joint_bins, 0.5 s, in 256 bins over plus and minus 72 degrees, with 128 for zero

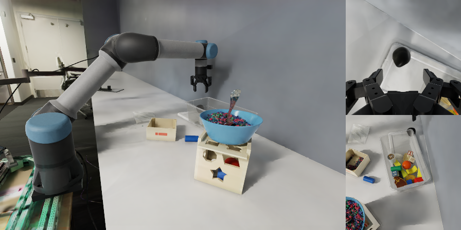R joints -169 -44 43 -95 -90 -19, 782 288 167, 11 1 -99, 50 -87 4, 70. Camera 124 -618 355, 43 85 -32, 90 -44 5

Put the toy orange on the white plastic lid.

112 116 144 130 129 102 195
